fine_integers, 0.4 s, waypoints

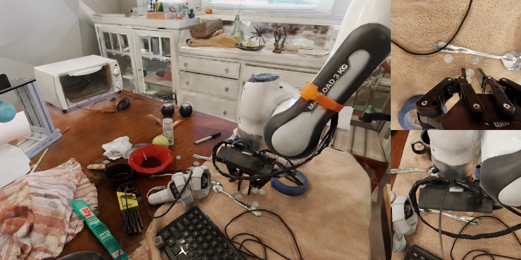R 493 39 30, 0 0 -100, 100 0 0, 28. Camera 362 541 538, 45 -73 -52, -85 -52 0
49251,3867,3001,-22256,-22172,-70,2781

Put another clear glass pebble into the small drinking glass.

49381,3960,1131,-22225,-22192,-33,2833
